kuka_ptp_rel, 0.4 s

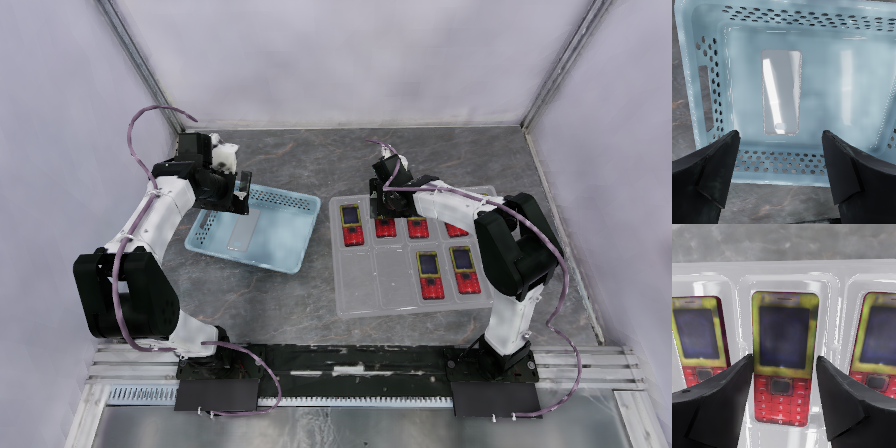R joints 32 111 74 -21 11 26, 391 -89 48, 54 11 -83, 6 -99 -8, 56. L joints 1 89 70 -43 5 11, 351 310 137, 48 -9 -87, -18 -98 0, 80. Camera -111 18 857, 50 3 -87, 1 -100 -3

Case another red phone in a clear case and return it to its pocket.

R: PTP_REL {A1 -0.08, A2 0.43, A3 -0.42, A4 0.82, A5 -0.23, A6 -0.01}
R: GRIP(69.3)
L: GRIP(80.1)
